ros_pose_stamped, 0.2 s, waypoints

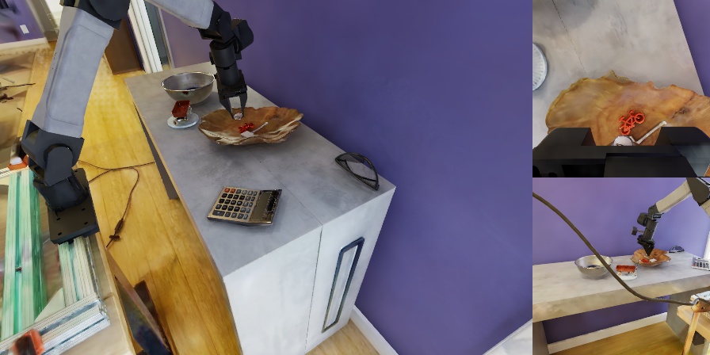R 445 135 71, 21 20 -96, 89 -44 10, 27. Camera 118 -530 433, 41 65 -64, 83 -56 -4
pose: {position: {x: 0.4453, y: 0.1352, z: 0.0710}, orientation: {x: -0.836, y: -0.529, z: -0.144, w: 0.029}}
gripper: {position: 0.0267}

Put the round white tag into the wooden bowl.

pose: {position: {x: 0.4406, y: 0.1262, z: 0.0399}, orientation: {x: -0.842, y: -0.527, z: -0.111, w: 0.027}}
gripper: {position: 0.0228}
